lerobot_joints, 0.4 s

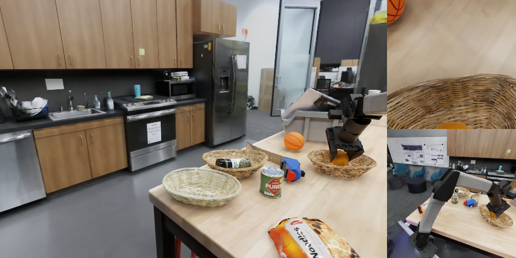R joints -40 115 99 -37 0 0, 380 -317 45, 46 -38 -80, -64 -77 0, 47. Camera -14 501 385, 85 -45 -28, -47 -88 -1
{"j1.pos": -39.8, "j2.pos": 115.3, "j3.pos": 99.1, "j4.pos": -37.1, "j5.pos": 0.1, "j6.pos": 0.0, "grip.pos": 63}

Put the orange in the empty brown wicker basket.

{"j1.pos": -39.6, "j2.pos": 117.2, "j3.pos": 99.7, "j4.pos": -37.8, "j5.pos": 0.3, "j6.pos": 0.1, "grip.pos": 3}
